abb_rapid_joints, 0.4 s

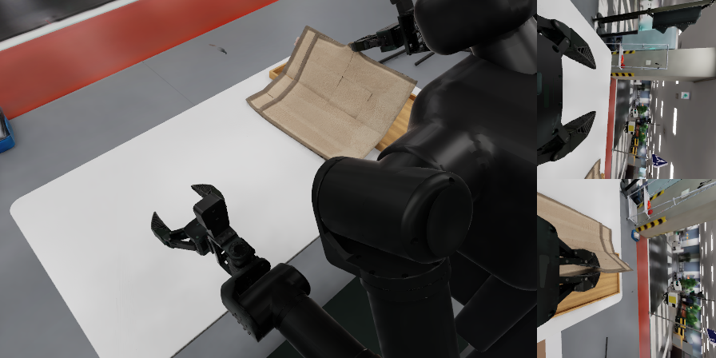R joints 2 -42 -18 -117 -57 57 -14, 536 -419 196, 83 -1 -56, -1 -100 -1, 9. L joints 26 6 3 -115 10 0 1, 464 264 136, 99 2 -12, 3 -100 6, 95. Camera -110 484 853, 49 -44 -75, -66 -75 0
T_ROB_R: MoveAbsJ [2.0,-42.3,-17.8,-117.3,-56.8,56.9,-13.7], vmax, fine, tool0;
T_ROB_R: g_MoveTo 9.2;
T_ROB_L: MoveAbsJ [25.9,6.2,3.4,-115.1,9.6,0.3,1.3], vmax, fine, tool0;
T_ROB_L: g_MoveTo 94.8;

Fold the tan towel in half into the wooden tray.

T_ROB_R: MoveAbsJ [4.1,-47.6,-21.2,-109.1,-53.5,51.5,-3.3], vmax, fine, tool0;
T_ROB_R: g_MoveTo 0.0;
